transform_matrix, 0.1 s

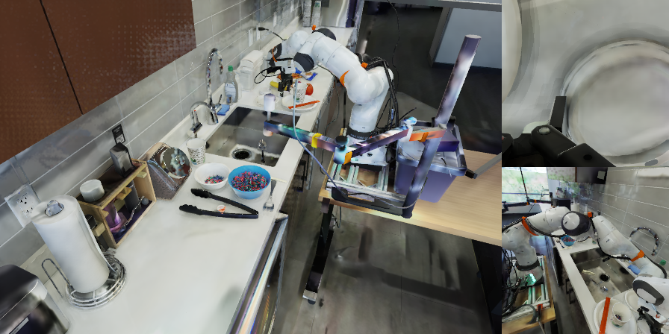R 518 -545 11, 1 -1 -100, -21 -98 0, 82. Camera -17 1316 868, 31 -74 -60, -92 -38 0
matrix: 0.977 -0.213 0.011 0.518 -0.213 -0.977 -0.007 -0.545 0.012 0.005 -1.000 0.011; gripper: 0.082

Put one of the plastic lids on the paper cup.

matrix: 0.977 -0.213 0.009 0.520 -0.213 -0.977 -0.010 -0.546 0.010 0.008 -1.000 0.011; gripper: 0.083
